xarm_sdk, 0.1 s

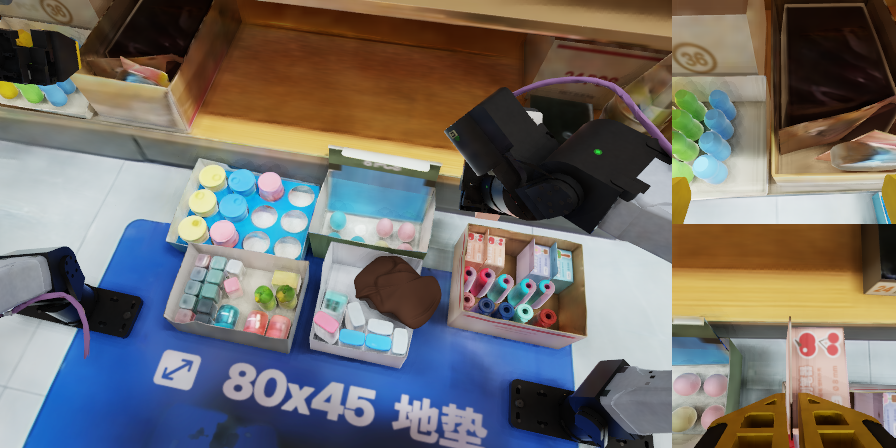R 244 -199 204, 59 -1 -80, 4 -100 4, 2. L 272 445 298, 82 0 -57, 0 -100 0, 93. Camera -125 -59 703, 46 10 -88, 21 -98 0
right.set_servo_cartesian([244.3, -198.9, 203.8, 177.3, -36.4, 3.9])
right.set_gripper_position(19)
left.set_servo_cartesian([272.3, 445.0, 298.2, 179.9, -54.9, 0.3])
left.set_gripper_position(850)

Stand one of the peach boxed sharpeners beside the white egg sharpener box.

right.set_servo_cartesian([247.4, -189.7, 214.4, 179.0, -38.9, 2.8])
right.set_gripper_position(5)
left.set_servo_cartesian([272.4, 445.0, 298.4, 179.9, -55.0, 0.3])
